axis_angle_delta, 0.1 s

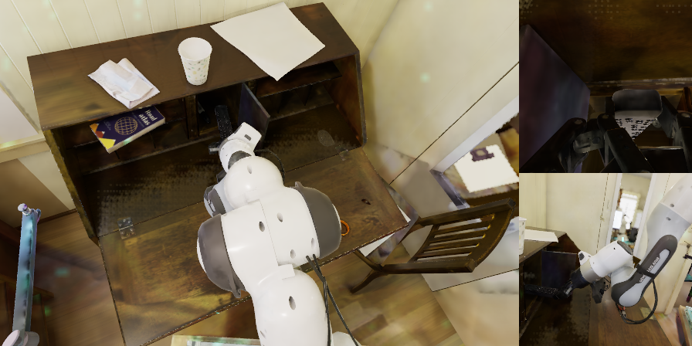R 678 198 68, 67 12 -73, -26 96 -8, 44. Camera 58 185 1017, 47 -9 -88, 5 -99 13

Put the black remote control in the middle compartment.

position: 7.5 2.4 -3.1; rotation: -0.30 -0.95 0.04 3.3; gripper: 0.3
